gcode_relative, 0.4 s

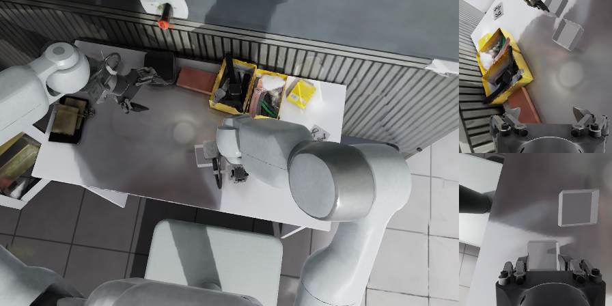R 396 -44 36, 0 0 -100, 96 29 0, 50. L 538 197 136, 23 -50 -84, -69 53 -50, 88. Camera 143 -63 1113, 27 4 -96, 16 -99 0

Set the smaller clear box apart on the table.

T1 G91 G1 X1.3 Y-1.3 Z-1.9 A-0.2 B-0.4 C0.0 S65.5
T2 G91 G1 X0.0 Y0.0 Z0.0 A0.0 B0.0 C0.0 S88.9
